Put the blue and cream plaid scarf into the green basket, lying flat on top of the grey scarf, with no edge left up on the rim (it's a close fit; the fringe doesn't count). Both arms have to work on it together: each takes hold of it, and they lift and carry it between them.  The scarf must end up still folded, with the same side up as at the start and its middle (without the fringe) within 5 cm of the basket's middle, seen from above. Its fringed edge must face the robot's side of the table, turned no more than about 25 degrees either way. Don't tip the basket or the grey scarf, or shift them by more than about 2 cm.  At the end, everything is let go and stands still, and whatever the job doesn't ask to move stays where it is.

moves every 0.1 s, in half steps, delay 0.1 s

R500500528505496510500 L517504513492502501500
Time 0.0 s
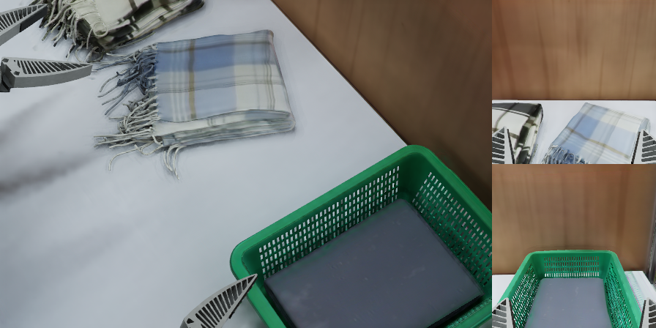C559 R514713328577534554557502418119e370668253 L438716436575536556559503419119e305664342

R502498558509494521500 L534508524486502501500
R505494574512492525492 L548502529484504499493
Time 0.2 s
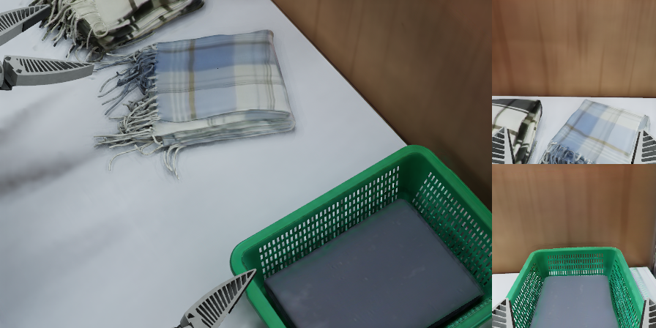C559 R514714333573539557558509419119e373674255 L440718438574540553558499419119e307670344

R505492576512492525492 L550500531484506499493
R506490562509494519500e576608553 L544498527486504499500
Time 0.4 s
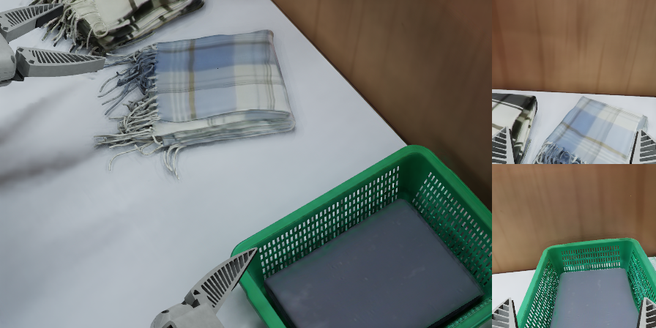C559 R514715341567544560559518421110e379684260 L444720441575544549557494418112e312680349

R508490562509494517500e591604572 L546496525486504499496
R505494570509494521500 L548500527484506501500e574596583
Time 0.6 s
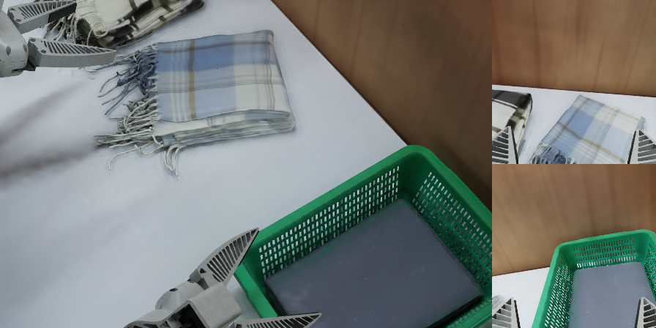C559 R514715347562546563559525423110e387695268 L447721444575547546556490418110e318690355

R506492566509496521500 L548498527486506501500e572582588
R506488568509496521492 L544500531488506501495
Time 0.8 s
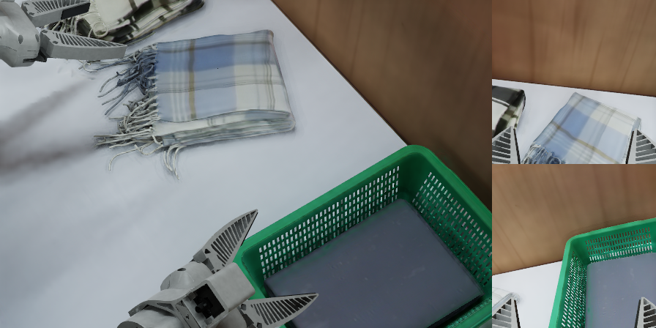C559 R513714355557549566558534426108e398704279 L453722447576551541554485417107e327700365

R505496572510496523492e654566502 L544504531486506503495
R503506570506496528500e660558494 L546504527484506503500
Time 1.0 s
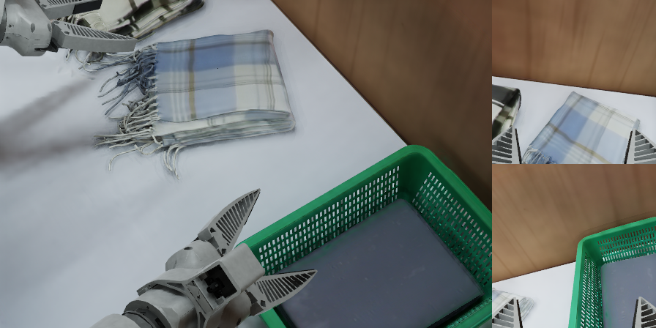C559 R513714359555549568557537427102e404708280 L456723448576553537553481417103e331703372

R499510580504494534500e661550508 L542504531486506505500
R500510590504494538500e696534407 L539512540484508507500e496466659
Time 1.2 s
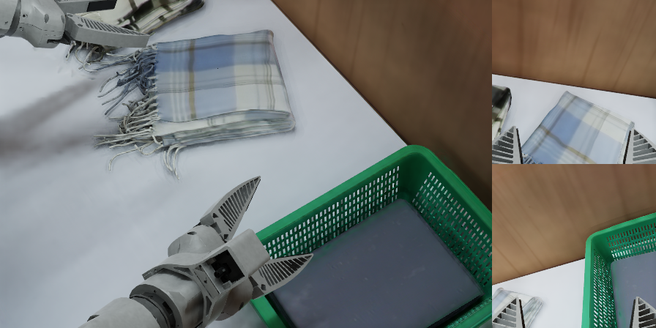C559 R513714365551551570556542428102e413711278 L460723449577555533551478417103e333704383

R498514596505494542500e749496322 L539516546483508509500e508460660
R500534556496498536500e706478338 L525506542488504507496e503462614
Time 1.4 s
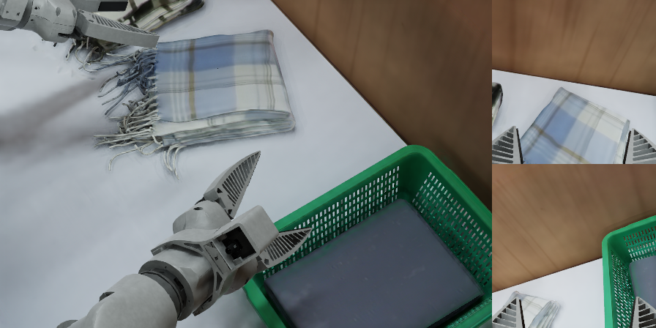C559 R512710375545549575556550434102e427712270 L464725451576559526549473417103e333701395

R501556542488502537492e713442352 L523504541490506507491e516466593
R505548548490502529492e698424401 L530510528489510509493
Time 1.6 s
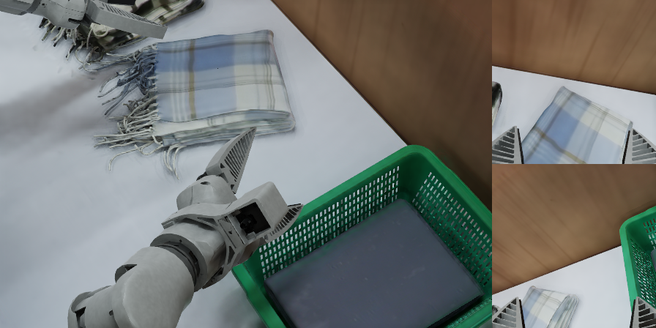C559 R510715381537556574549556434098e445709257 L466726455575562522548471417096e335698406

R512532557496504524500e670430457 L532512534487510509500
R524510533497504510500 L524504525492506505500e507452572
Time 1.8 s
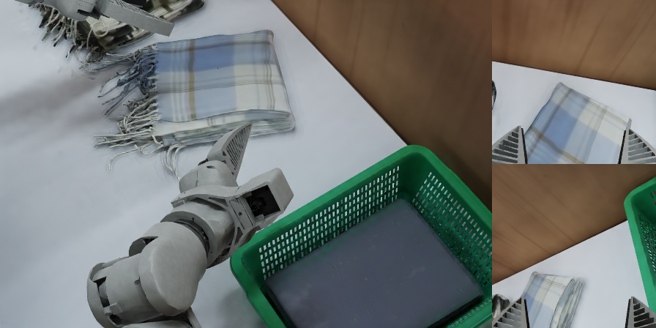C559 R508720387531561573543560432093e460703252 L469728457574565516546468417094e338695414

R517500539499504508500 L522506525492506507500e501436574
R492514559499502518500 L523516521487512511500
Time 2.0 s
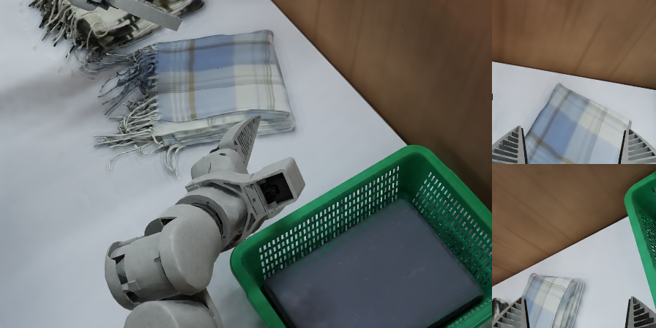C559 R507721391528563573540561432093e470700252 L471729458573567512545466417094e340690421

R506508564499504518500 L526514534487512511500
R515496543499504508500e576460527 L520502527492508507500e518436561
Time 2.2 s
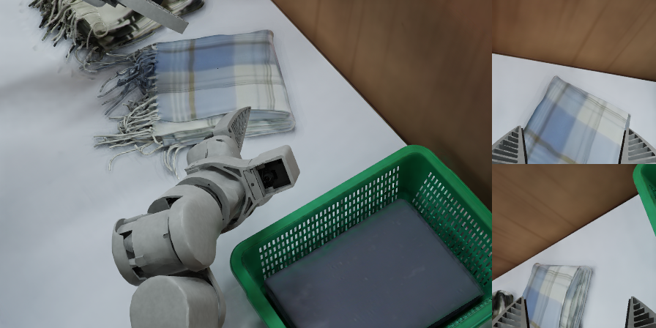C559 R505724397523566572535563431093e477696256 L474732461570571505543463417094e342684428

R513498543497506508494e578452535 L520502523493510508493e518422561
R501510554495506514494 L520514525491514513493
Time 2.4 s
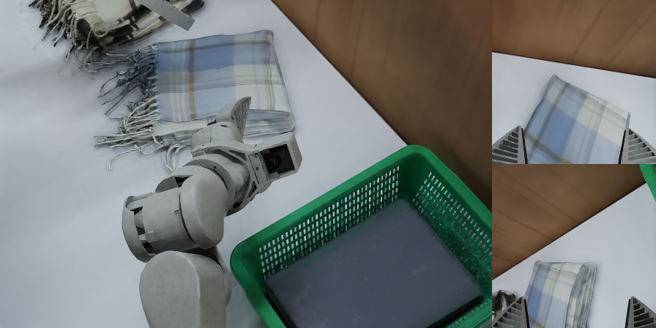C559 R504726401521568570532563429090e485693260 L476733461568573499540462417090e346678435

R506506566495508514500 L522508535491514513500
R511494545498506506500e553462547 L516496529496508506500e533436542
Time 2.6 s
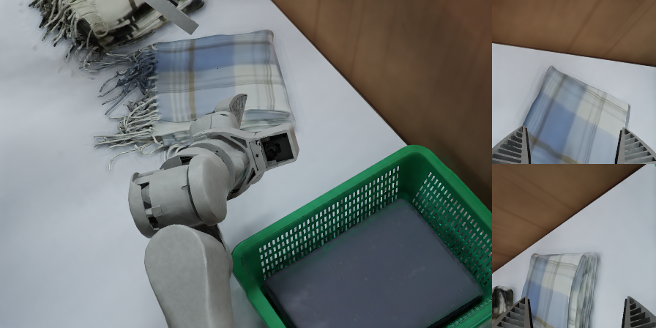C559 R502730406517572567526563427087e491689265 L477736463564576492538460416087e350671440

R509492546498506504500 L516494527496510506500e537428542
R487518551491506511500 L514510525493514512500
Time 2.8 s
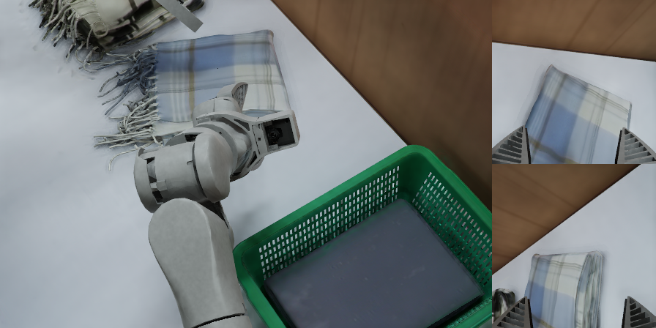C559 R503730410517573566524562425087e496686271 L479738463561578487535459416087e355665444

R484518557489508513500e554452587 L516500535493514512500
R494506563491510509500 L522492529493516510500
